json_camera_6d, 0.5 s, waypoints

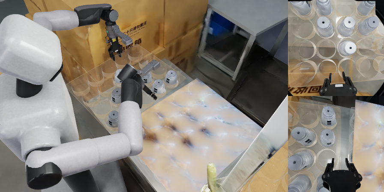R 40 -1 1220, 42 38 82, 67 48 -56, 41. L -164 -238 1416, 7 73 68, -73 50 -46, 41. Camera 1045, 0 -63 -78
{"right": {"position": [0.040, -0.001, 1.220], "rotation": [0.607, -0.793, 0.056, 0.675, 0.476, -0.564], "gripper": 0.041}, "left": {"position": [-0.164, -0.238, 1.416], "rotation": [0.674, 0.466, -0.573, -0.735, 0.499, -0.459], "gripper": 0.041}}

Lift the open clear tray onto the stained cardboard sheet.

{"right": {"position": [0.041, -0.002, 1.223], "rotation": [0.613, -0.788, 0.064, 0.670, 0.474, -0.571], "gripper": 0.040}, "left": {"position": [-0.166, -0.236, 1.419], "rotation": [0.675, 0.468, -0.571, -0.735, 0.499, -0.459], "gripper": 0.040}}
